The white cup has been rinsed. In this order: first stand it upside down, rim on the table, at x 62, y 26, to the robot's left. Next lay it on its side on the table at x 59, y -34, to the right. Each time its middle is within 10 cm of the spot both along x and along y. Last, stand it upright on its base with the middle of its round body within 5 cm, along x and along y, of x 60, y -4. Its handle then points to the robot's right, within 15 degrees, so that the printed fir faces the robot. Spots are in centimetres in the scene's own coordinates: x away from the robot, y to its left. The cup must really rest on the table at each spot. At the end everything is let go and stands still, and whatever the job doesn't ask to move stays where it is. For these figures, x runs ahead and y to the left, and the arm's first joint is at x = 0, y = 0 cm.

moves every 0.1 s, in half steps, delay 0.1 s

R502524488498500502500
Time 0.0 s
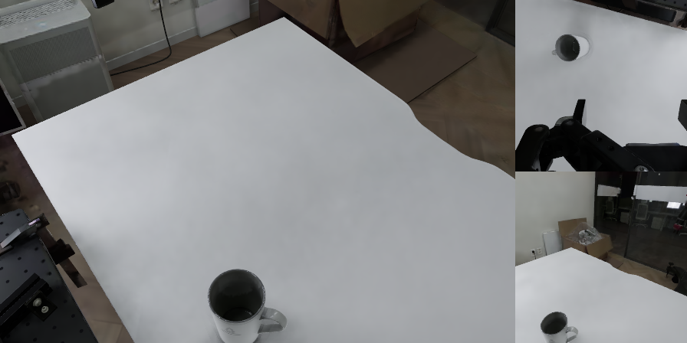C550 R454571364513597480422523559088e385503275

R504548478494500502500
R510594464490498504500
R520628454488494504500
R530656444484488504500
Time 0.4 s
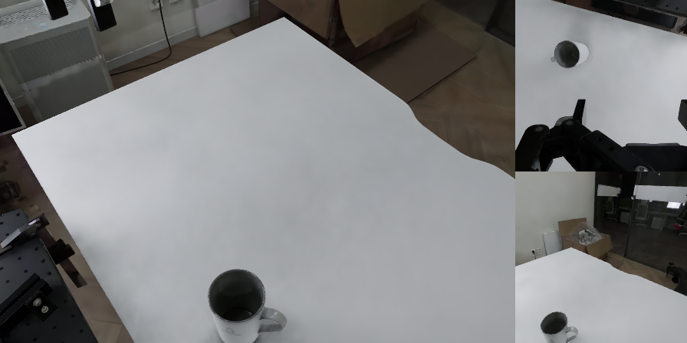C550 R454581361510596476422523558088e385503275

R538670438480482502500
R544672436476476502500
R548670436472472502500
R548666440468468504500
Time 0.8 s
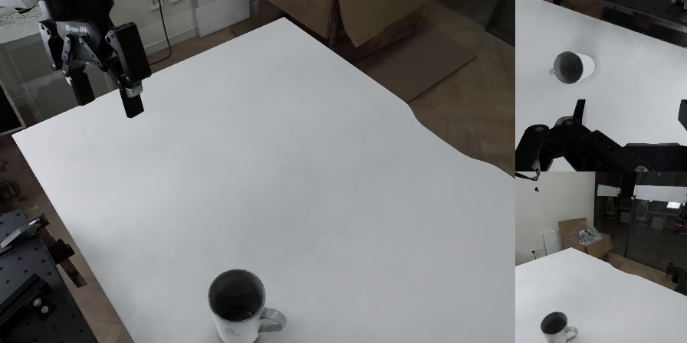C550 R459606351512593466417528548088e390501280

R550664442466466504500
R548658450462460504500
R544654456458458506500
R546640472456456504500
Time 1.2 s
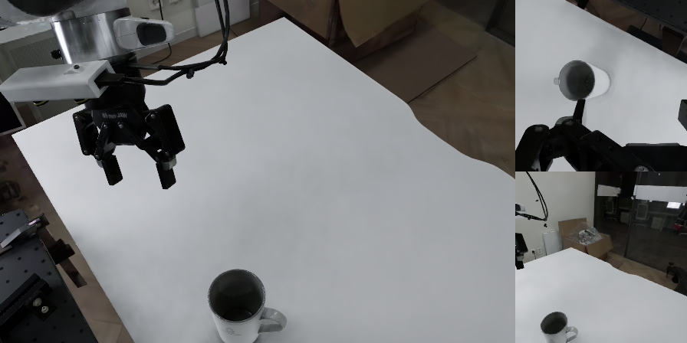C550 R466629341520585452410535525088e402499293

R548628488458456502500
R542620498456456500500
R536614502456456500500
R530606500452458500500
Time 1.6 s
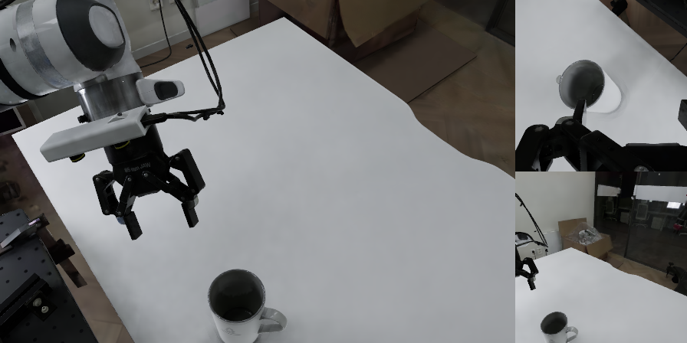C550 R471647337533574441407536494088e420503310

R528598494448458496500
R524586496448458494500
R520578500448458494500
R518568504448456492500
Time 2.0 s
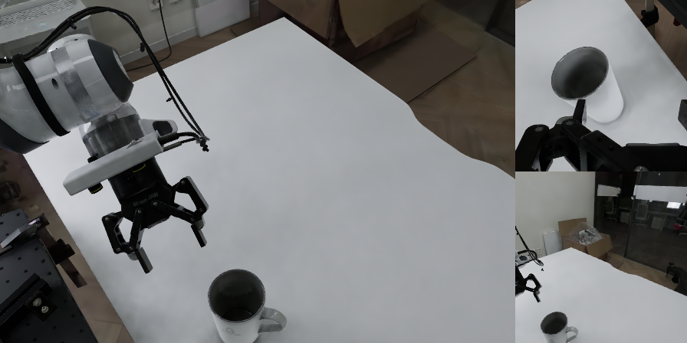C550 R473660334547558433412530463088e435513326

R518562506448454492500
R514554508448454492500
R512546512446454492500
R510536516448456492500
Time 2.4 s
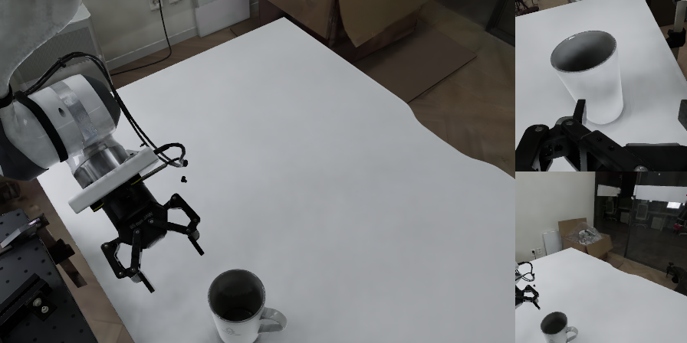C550 R472668333564540434424519438088e440526341

R510528522450458492500
R510516524458464494500
R512508526464468494500
R514498522474476494500
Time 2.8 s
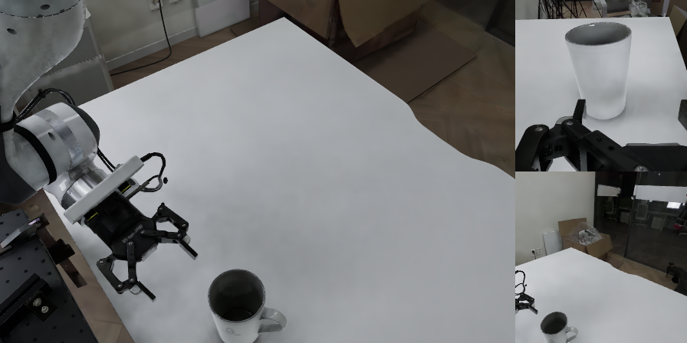C550 R471672335576526441438505422088e438537351

R516490518482482494500
R516488514488490494500
R518488512492494496500
R518490512494496496500
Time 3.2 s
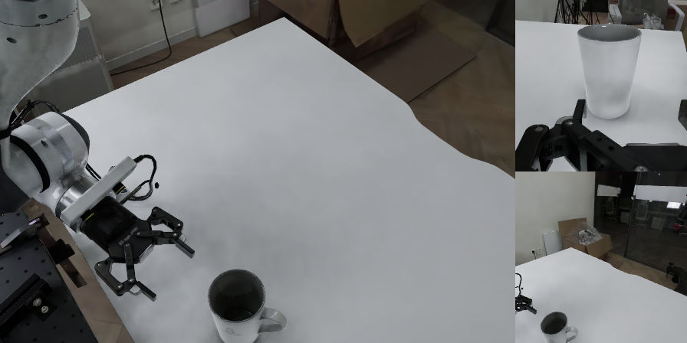C550 R471671335580522444443501418088e437540354

R518492510496496496500
R516492510496496496500
R516492510496496496500
R512494508496496496500
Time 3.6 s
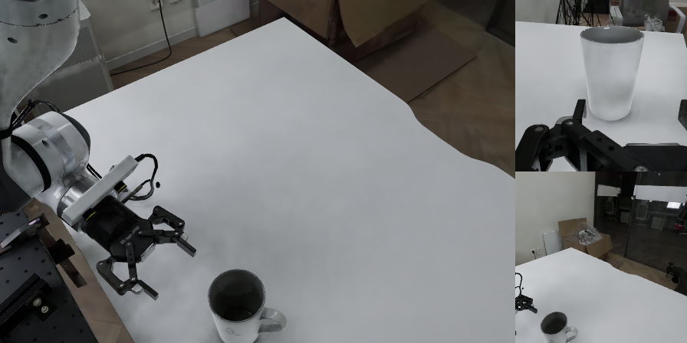C550 R472671336581521445443500418088e437540354

R506496506
hold
hold
hold
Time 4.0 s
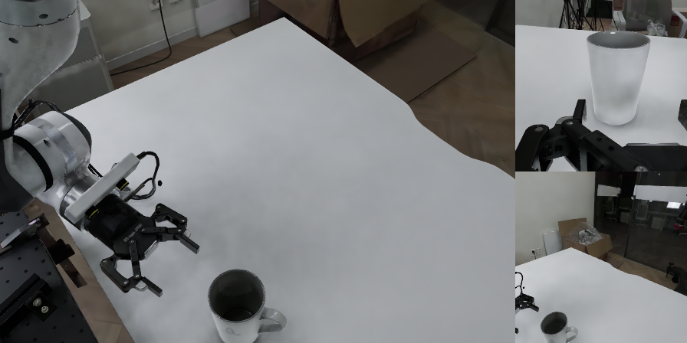C550 R473670337582519445444500417088e436540354

hold
hold
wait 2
R512508496
R522514494500502500500
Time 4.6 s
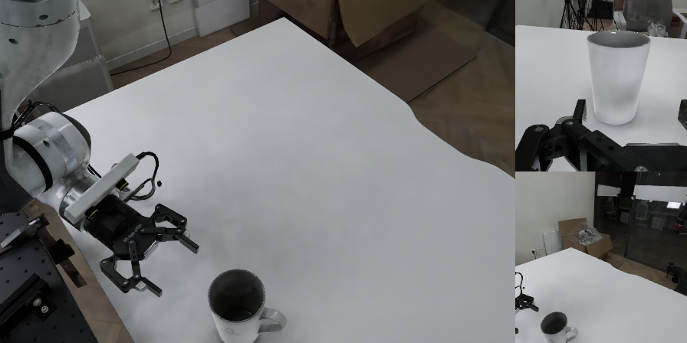C550 R473670337582519446445500417088e437541355

R544520480498502498500
R560526468498504496500
R570528456496504496500
R572530450498504496500
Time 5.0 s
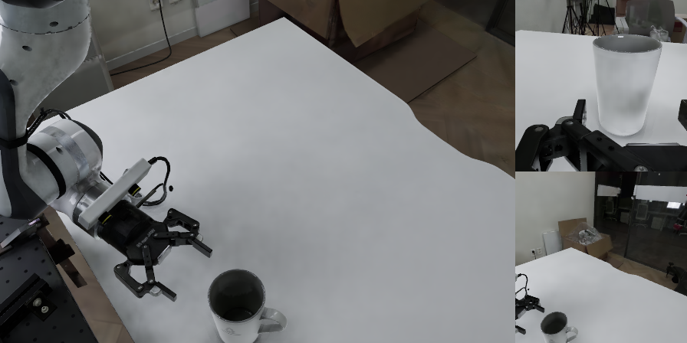C550 R482671334583514446445500416088e439544355

R564530450
R556528452502504500500
R544526456
R536522458504504502500
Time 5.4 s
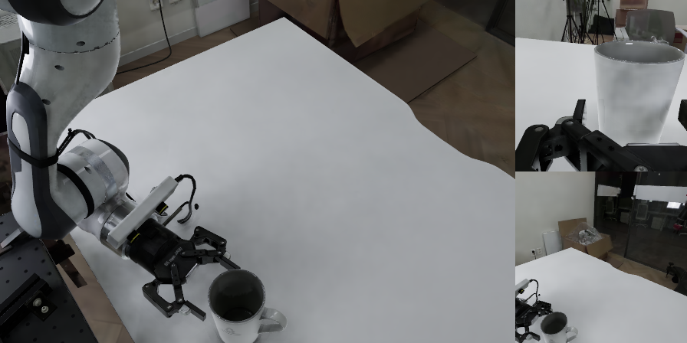C550 R492673327583510445445498417088e443547355

R526520464506504504500
R520520466506502504500
R514518474508502504500
R510516476508502504500
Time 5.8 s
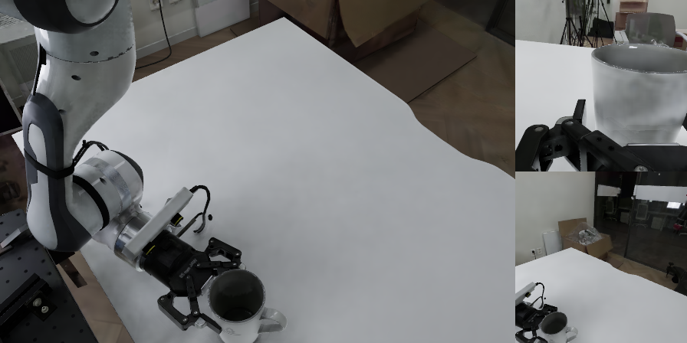C550 R497674323583509445445497416088e446548354

R506514482510504504500
R504512486510504504500
R500510490510504504500
R496510494510504504500
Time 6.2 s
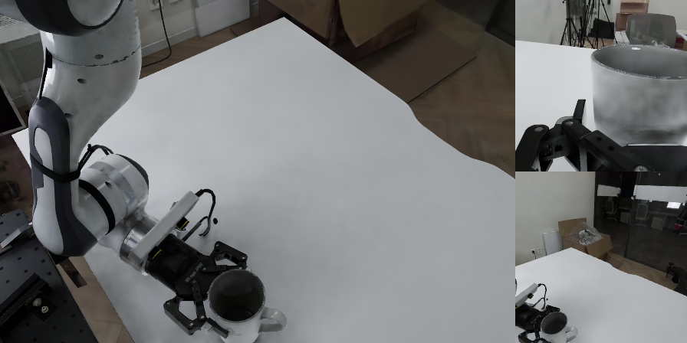C550 R499674322583508445445497416088e447549354

R494510496510502504500
R494510496510502504500
R494510496510502504500
R494510496510504504500
R494510496510504504500
R496506494510504502500
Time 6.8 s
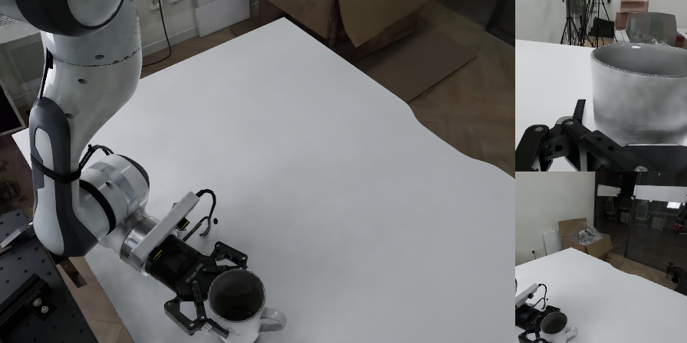C550 R499675322583510445445498417088e447548353

R498502494506502502500
R498498496
R496496496
R496496498
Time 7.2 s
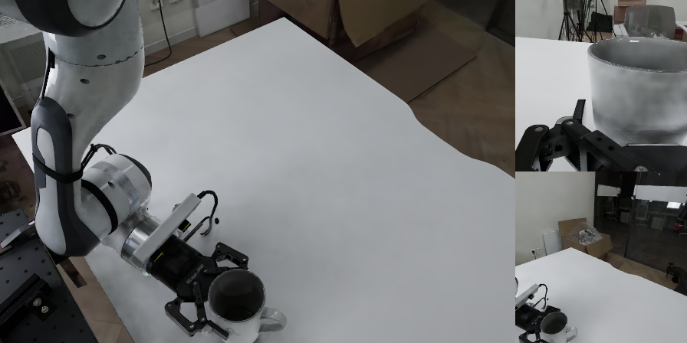C550 R499676322582512444444500417088e447548353

R496496498
hold
hold
hold
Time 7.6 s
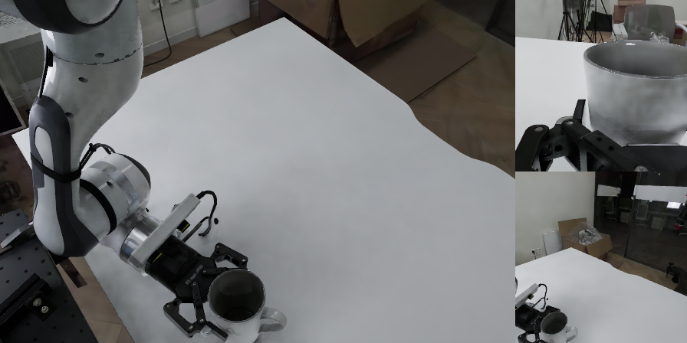C550 R499675321582512444444500417088e447547352

hold
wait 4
R500500502500500500460
R500500502500500500460
R500500502500500500460
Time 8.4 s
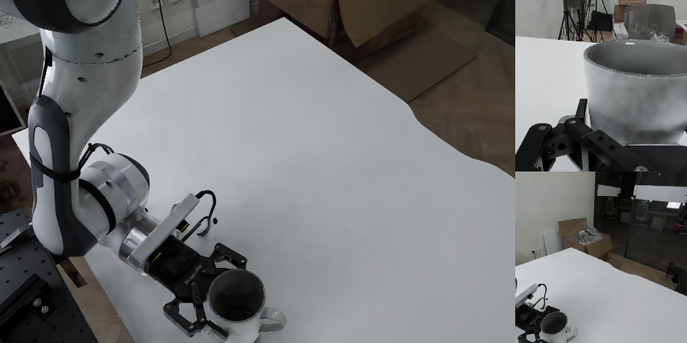C550 R498675322582512445444500417078e447547352

R500500500500500500460
R500500500500500500460
R500500500500500500460
hold
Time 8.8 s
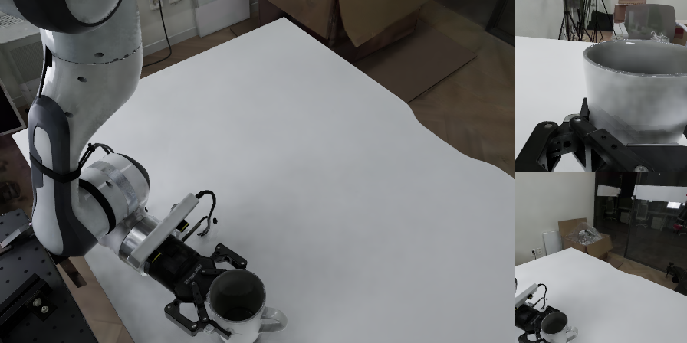C550 R498675322582513445444500417078e447545352

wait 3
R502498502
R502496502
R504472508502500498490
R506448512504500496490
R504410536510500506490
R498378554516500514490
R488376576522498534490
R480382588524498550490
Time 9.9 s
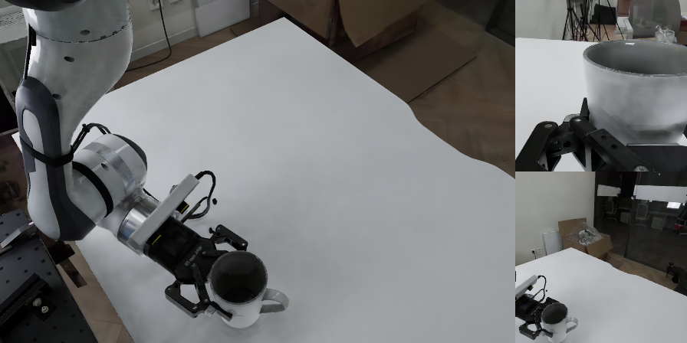C550 R499666331582521447446504416078e443534345

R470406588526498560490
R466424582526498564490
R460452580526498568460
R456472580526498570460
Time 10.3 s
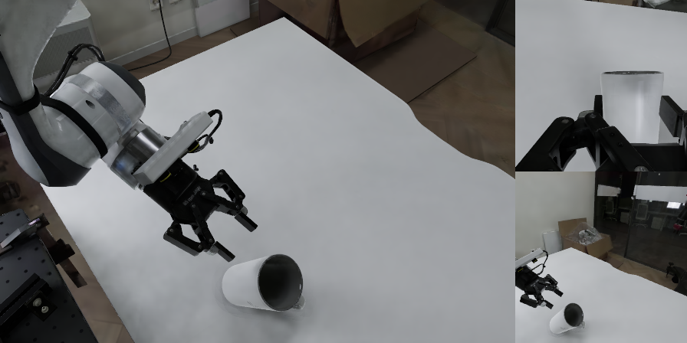C550 R495656346572553455446501416049e436514328

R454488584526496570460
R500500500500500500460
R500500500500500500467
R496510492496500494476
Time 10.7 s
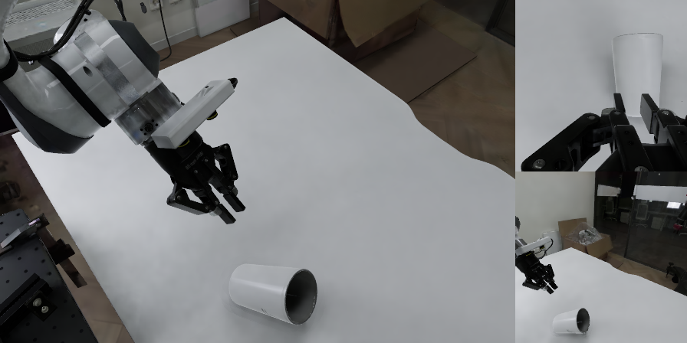C550 R493653352561568460447498415014e431507318

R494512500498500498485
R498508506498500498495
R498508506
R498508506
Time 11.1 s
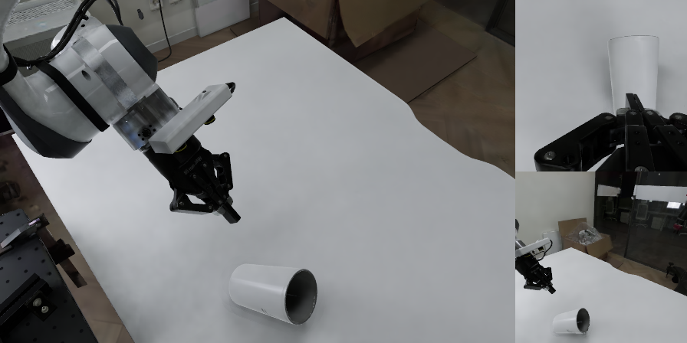C550 R493653352561568460447498415000e431508319

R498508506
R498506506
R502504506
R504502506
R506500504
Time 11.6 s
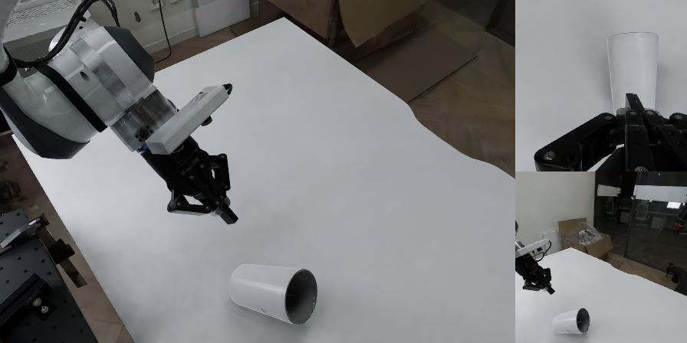C550 R492654352562568460447498415000e432508319

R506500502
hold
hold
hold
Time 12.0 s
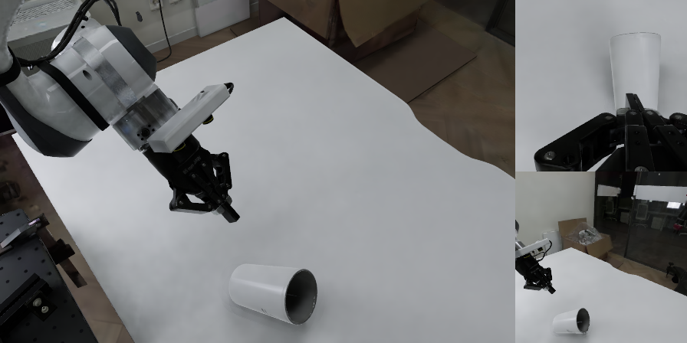C550 R492654353562567459447498415000e432508320

hold
R490518482498500502540
R480536466496498504540
R470556450498496504540
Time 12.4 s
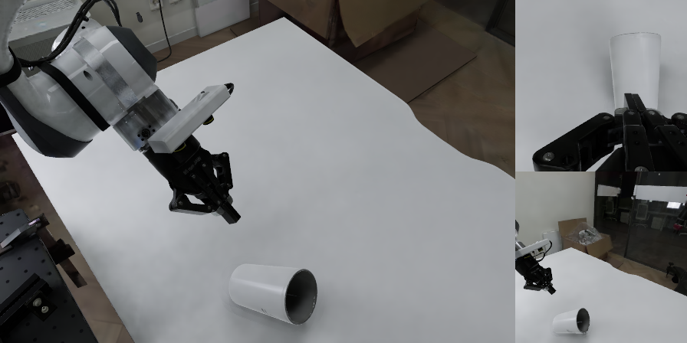C550 R492655352562567459447497415012e433509321

R464568442500494504540
R468568448502494504540
R472566460506494504540
R488544484508496502540
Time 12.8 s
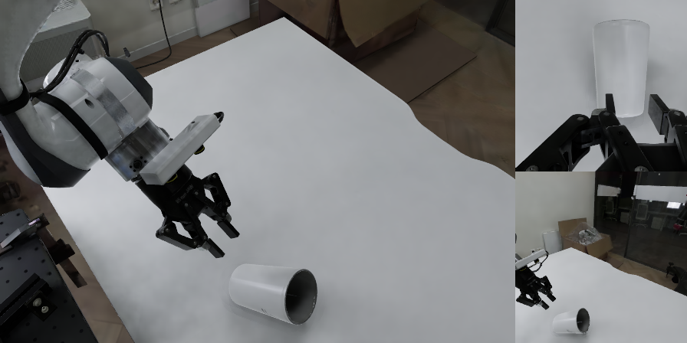C550 R489664344564566460450496413048e436512324

R500524504510496500540
R500510510510498502531
R498504512508498502522
R494504508506500504513
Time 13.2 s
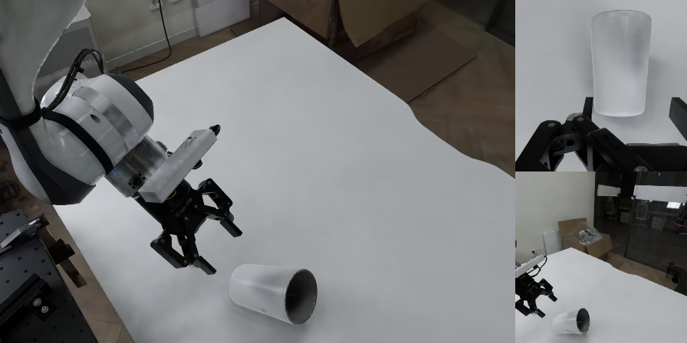C550 R490667344566565463451499413084e438513325

R492504506504500506505
R492506504504500506500
R492506504504500506500
R494504502
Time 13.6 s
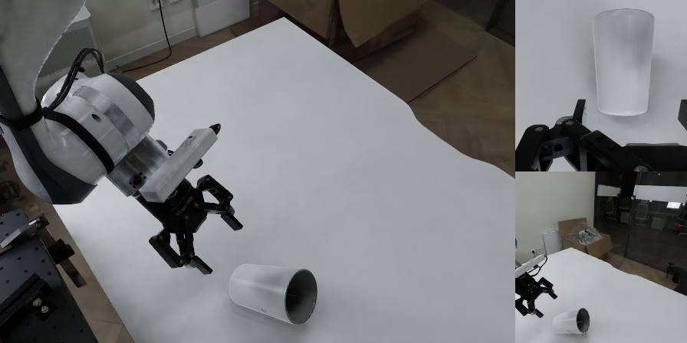C550 R490667344565566464451500413088e438513325

R496500500
hold
R498496500
R498496498
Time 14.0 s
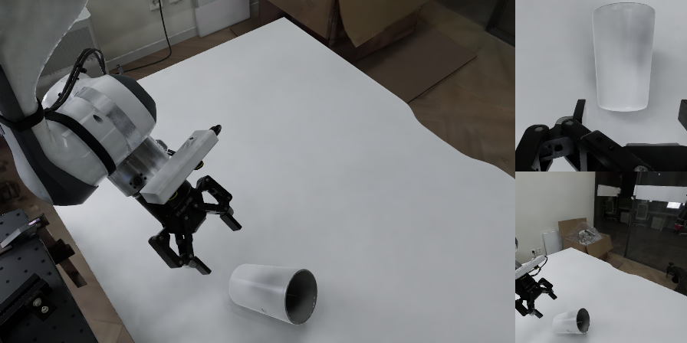C550 R489668345564568464451500413088e438513325

R498496498
R498496498
R498496498
R498496496
R498496496
R498498496
hold
